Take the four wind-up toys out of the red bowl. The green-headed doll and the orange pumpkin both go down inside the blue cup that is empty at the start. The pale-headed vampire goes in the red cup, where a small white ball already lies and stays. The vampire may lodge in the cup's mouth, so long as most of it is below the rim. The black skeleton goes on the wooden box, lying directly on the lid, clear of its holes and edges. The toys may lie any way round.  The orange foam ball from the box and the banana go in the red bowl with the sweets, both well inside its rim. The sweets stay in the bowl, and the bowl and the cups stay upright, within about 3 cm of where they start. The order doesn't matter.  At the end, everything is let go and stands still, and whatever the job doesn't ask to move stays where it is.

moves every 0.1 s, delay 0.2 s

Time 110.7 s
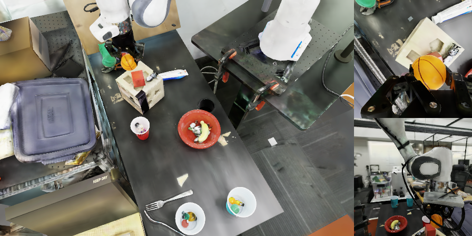C562 R458681400501600499599499486052e544541428

R539497485501519501490
R541498483502520501490
R543499482502522500490
R538498485502519500490
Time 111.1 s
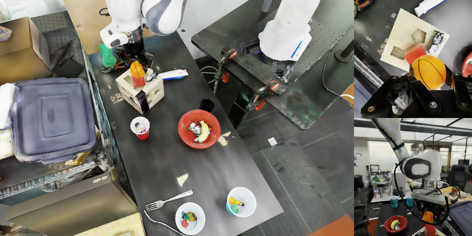C562 R467682392501600499595498468052e547538424

R540500483501520500490
R541502482501522501490
R536501486501520501490
R539503484502520500490
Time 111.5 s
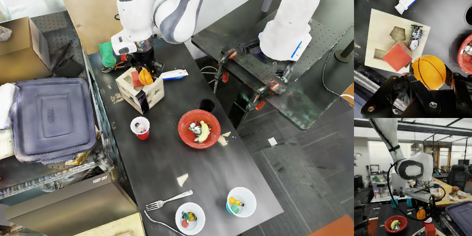C562 R476685385502600499588498452052e549536419

R541504482501522500490
R535502486501519500490
R538505484501520501490
R539507483501522501490
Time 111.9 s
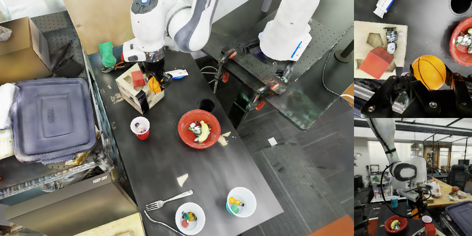C562 R484688378502600499577498436052e550535414

R534505487501519501490
R537508484501520500490
R538510483501522500490
R532509486501520500490
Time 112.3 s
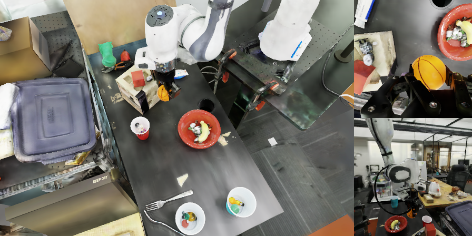C562 R493692372501600499564499424052e551535409

R534514484501520500490
R535518483501522499490
R531517487501519499490
R532521485501520499490
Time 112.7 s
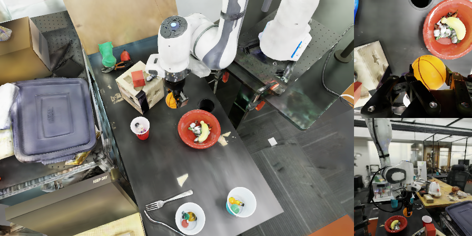C562 R501695366500600499549499413052e553536402

R533524484500522500490
R528521487500519500490
R530526487501520499490
R529529487501522499490
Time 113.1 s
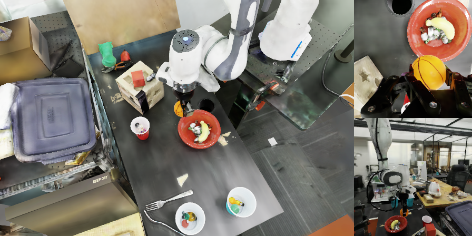C562 R508701360500600499532499405052e553539395

R524526490501519499490
R521532491501520500490
R517537492501522500490
R511530495501518500490
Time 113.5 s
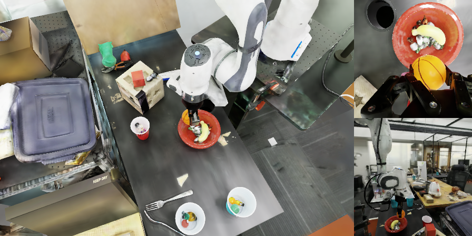C562 R516708355501600499515499401052e552544387

R507532498501512500490
R503531500500508499490
R501528501500506499490
R501527502500504499490
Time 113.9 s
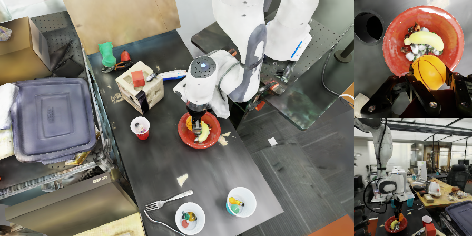C562 R519717353500600499501499400052e551551380

R502524501500504499490
R503520501500503499490
R503516501500503499490
R503513501500503499490
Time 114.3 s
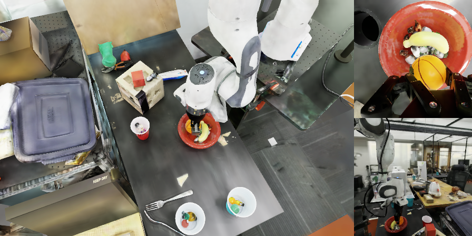C562 R519724353500600500499500400052e548557377

R503511501500503499490
R504511501500503499490
R504510502500503499490
R505507502500503499490
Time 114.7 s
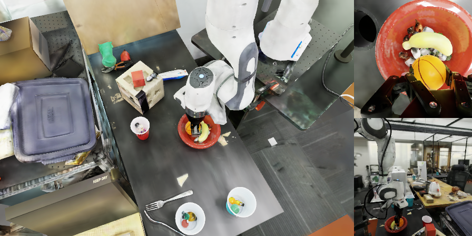C562 R519728353500600500499500400052e546561376

R506504503500503499490
R505502503500503499490
R505501502500503499490
R505500502500503499526
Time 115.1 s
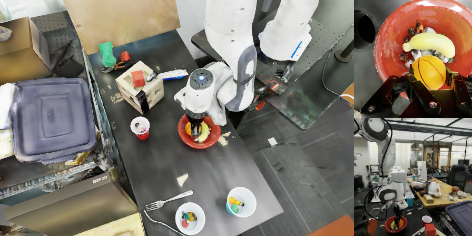C562 R519730353500600500499500400052e546563376

R505500502500503499526
R505500502500503499526
R505500502500503499519
R504500502500502499510
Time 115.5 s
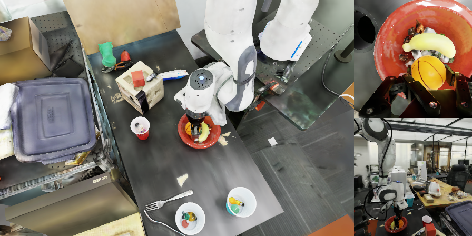C562 R519730354500600500498500400063e546563376

R504500501
R503499501
R503499500
R502499499
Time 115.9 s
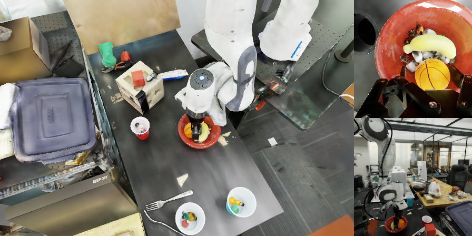C562 R520730354500600500496500400078e546563376

hold
hold
hold
hold
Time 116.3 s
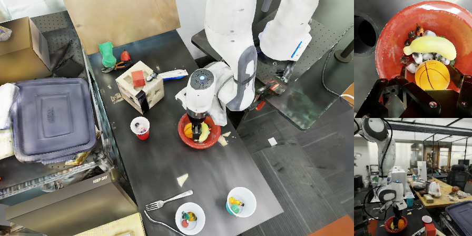C562 R520730354501600500496500400078e546563376

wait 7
R500490500
R500480500
R500464501
R502450502
R504438504
R505431505
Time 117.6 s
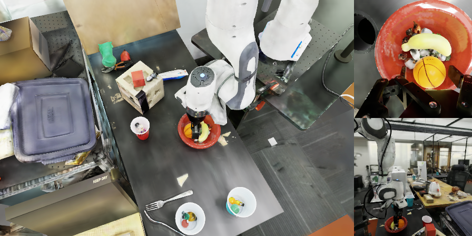C562 R519726353500600499496499400078e547559377

R506427506
R507426506
R508446507
R508466507
